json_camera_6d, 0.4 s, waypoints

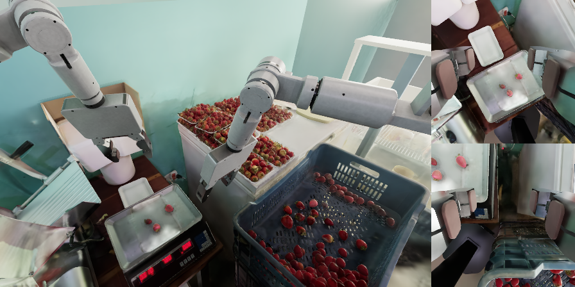R -6 168 755, -19 58 80, 79 -39 47, 101. L -294 41 727, -4 50 87, 99 -9 10, 102. Base. Camera 874, -1 -78 -62
{"right": {"position": [-0.006, 0.168, 0.755], "rotation": [-0.579, -0.719, 0.383, 0.793, -0.389, 0.470], "gripper": 0.101}, "left": {"position": [-0.294, 0.041, 0.727], "rotation": [-0.127, -0.862, 0.490, 0.991, -0.090, 0.099], "gripper": 0.102}, "base": [0.000, 0.000, 0.000]}

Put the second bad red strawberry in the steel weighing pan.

{"right": {"position": [0.198, 0.114, 0.658], "rotation": [-0.256, -0.758, 0.599, 0.964, -0.159, 0.211], "gripper": 0.101}, "left": {"position": [-0.294, 0.041, 0.727], "rotation": [-0.126, -0.863, 0.489, 0.991, -0.091, 0.095], "gripper": 0.102}, "base": [0.000, 0.000, -0.001]}
